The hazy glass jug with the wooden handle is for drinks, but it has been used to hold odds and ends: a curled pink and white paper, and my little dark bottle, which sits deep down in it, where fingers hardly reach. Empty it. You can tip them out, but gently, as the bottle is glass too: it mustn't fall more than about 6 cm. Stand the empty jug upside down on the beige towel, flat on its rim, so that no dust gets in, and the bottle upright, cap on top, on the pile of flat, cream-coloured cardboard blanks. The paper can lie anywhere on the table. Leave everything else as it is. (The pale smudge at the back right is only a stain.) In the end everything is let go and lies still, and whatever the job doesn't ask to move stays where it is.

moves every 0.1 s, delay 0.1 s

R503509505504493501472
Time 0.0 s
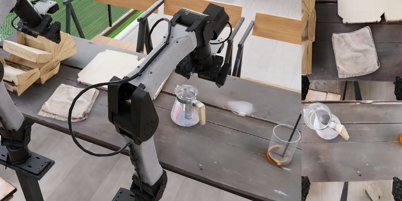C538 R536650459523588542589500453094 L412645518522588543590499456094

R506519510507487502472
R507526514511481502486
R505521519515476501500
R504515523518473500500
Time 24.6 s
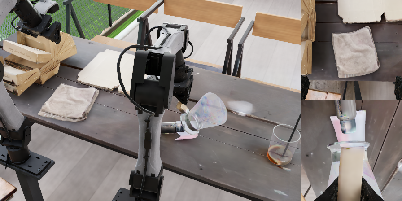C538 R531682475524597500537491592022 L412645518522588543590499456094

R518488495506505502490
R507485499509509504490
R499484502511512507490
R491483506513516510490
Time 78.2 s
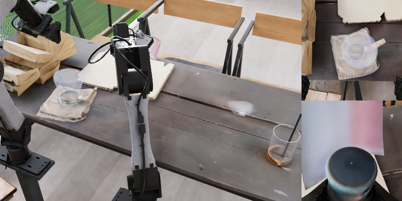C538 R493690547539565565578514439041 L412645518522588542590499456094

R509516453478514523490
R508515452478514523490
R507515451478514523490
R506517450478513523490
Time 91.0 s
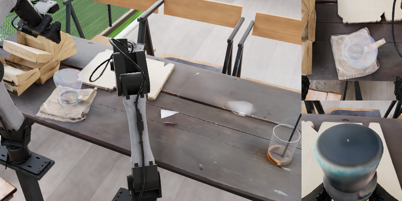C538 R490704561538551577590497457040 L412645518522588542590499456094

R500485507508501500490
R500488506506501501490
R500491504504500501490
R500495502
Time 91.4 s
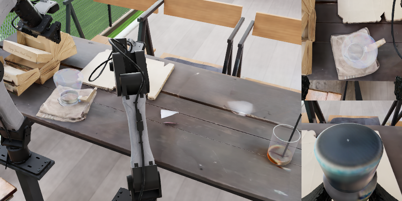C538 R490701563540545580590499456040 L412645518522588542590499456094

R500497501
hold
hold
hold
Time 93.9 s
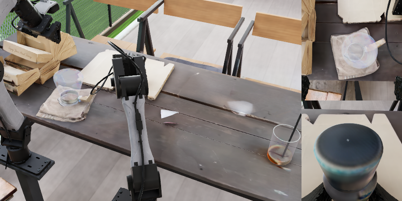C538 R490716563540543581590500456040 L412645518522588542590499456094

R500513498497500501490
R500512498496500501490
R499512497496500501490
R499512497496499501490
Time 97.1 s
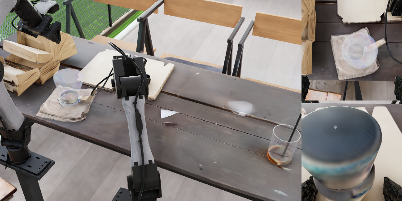C538 R490719563539546580590501455082 L412645518522588542590499456094

R490477479501500499508
R487471476
R486462477503500499500
R487454479504501499500
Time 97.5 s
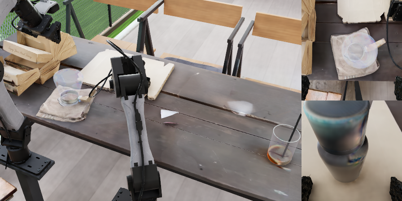C538 R487719555538550578590499457089 L412645518522588542590499456094

R488442481506502499505
R490431483508502499505
R492419485512503500500
R497421495515505500500
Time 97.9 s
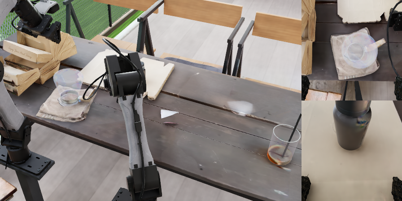C538 R482717546536557574592493461094 L412645518522588542590499456094

R501426506518506501500
R501422504519507502500
R503427505519507502500
R503426508521507502500
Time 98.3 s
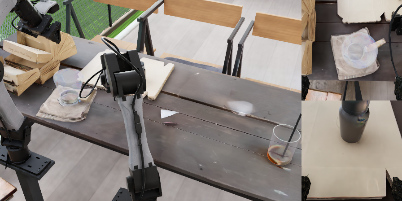C538 R480713541536560572592490463094 L412645518522588542590499456094

R504429512522507502500
R505435513521507502500
R505438512520507502500
R505438513521507502500
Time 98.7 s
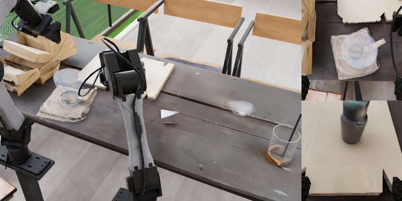C538 R480710541536559573592491462094 L412645518522588542590499456094

R504440513520506502500
R503449512518505502500
R501463511514503503500
R499480509509502502500
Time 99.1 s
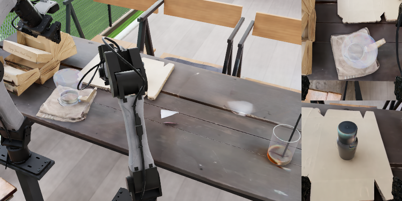C538 R481697543540549578590496457094 L412645518522588542590499456094

R498491507505500502500
R498496505503500501500
R498498504
R498499503
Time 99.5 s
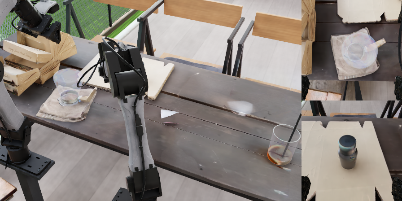C538 R481695544540546580590499455094 L412645518522588542590499456094

R499500502
R499501502
R499501502
R499502501
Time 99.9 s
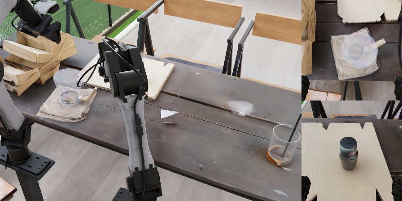C538 R481694545540545580590500455094 L412645518522588542590499456094

R499503500
R499505500
R500504500
R500504500
R500505500
R500505500
R500504500
R500504500
R500504500
R500504500
R500504500
R500504500
R500504499
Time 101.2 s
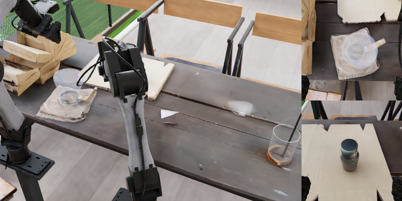C538 R481694545540545580590500456094 L412645518522588542590499456094

R499503499
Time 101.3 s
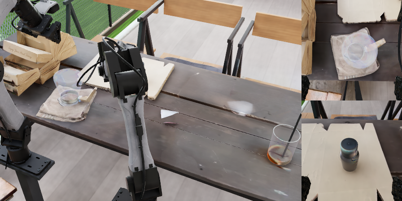C538 R481694545540545580590500456094 L412645518522588542590499456094

done
